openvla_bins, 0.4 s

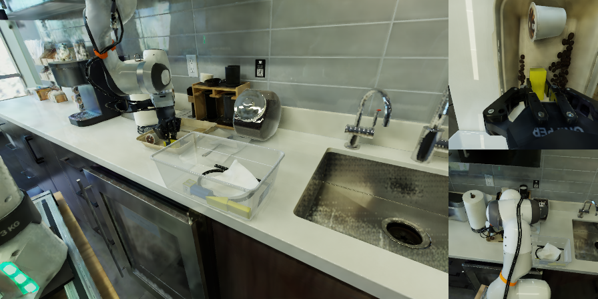R -215 -29 897, 5 89 46, 49 -43 76, 30. Camera 407, -6 -88 -47

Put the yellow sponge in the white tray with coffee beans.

129 128 129 127 128 129 0
